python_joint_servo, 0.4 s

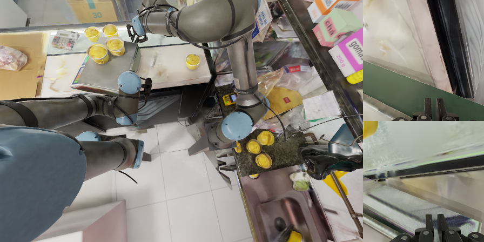R joints -57 -135 -74 -51 128 48, 638 139 79, -20 58 -79, -27 -81 -52, 10. L joints -106 -82 -155 -4 110 93, 336 162 87, 52 18 -83, -84 29 -46, 9. Camera -113 -3 746, 29 -12 -95, -15 -99 7
right.servo_j([-0.995, -2.362, -1.298, -0.883, 2.238, 0.836])
right.gripper.move(0.010)
left.servo_j([-1.859, -1.429, -2.701, -0.078, 1.926, 1.617])
left.gripper.move(0.009)

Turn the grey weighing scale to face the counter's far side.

right.servo_j([-0.997, -2.366, -1.288, -0.893, 2.242, 0.809])
left.servo_j([-1.911, -1.516, -2.690, -0.021, 1.983, 1.531])
left.gripper.move(0.010)
